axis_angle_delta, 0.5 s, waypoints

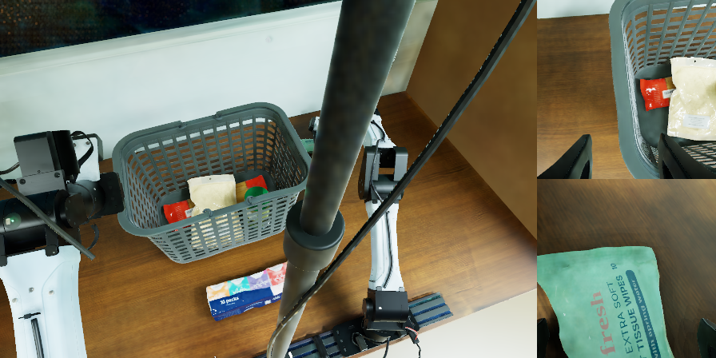R 588 -344 23, 45 51 -74, 84 -52 15, 95. L 317 233 376, 69 -5 -72, -7 -100 -1, 41. Camera -110 53 886, 57 -18 -80, -31 -95 0

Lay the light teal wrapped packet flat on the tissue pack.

right position: -0.3 -0.2 -0.7; rotation: -0.62 0.78 0.03 1.7; gripper: 8.3
left position: 0.0 0.0 0.0; gripper: 4.2
